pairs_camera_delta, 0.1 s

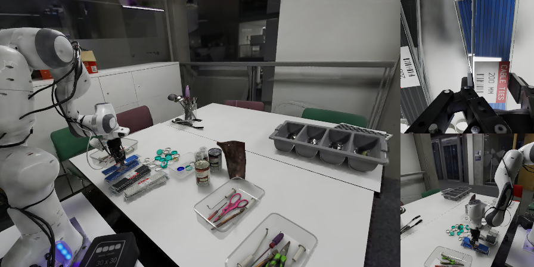R -443 165 1084, 8 91 41, -77 -20 60, 48. Camera 627, -7 -91 -41

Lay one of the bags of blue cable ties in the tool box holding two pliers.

position x=-19 y=-52 z=+2 rotation rx=-0.1 ry=-2.6 rz=-0.2 grip=-40
